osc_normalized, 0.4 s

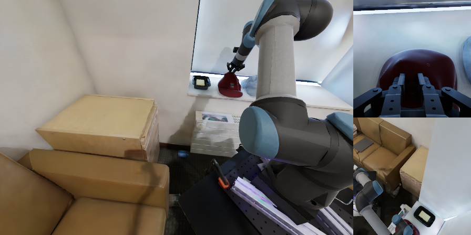R 634 -504 186, 39 -36 -85, -68 -74 0, 17. Camera 73 411 500, 62 -45 -64, -55 -83 5

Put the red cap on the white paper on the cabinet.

[-0.120, 0.195, 0.400, 0.002, 0.000, 0.050, 1.00]
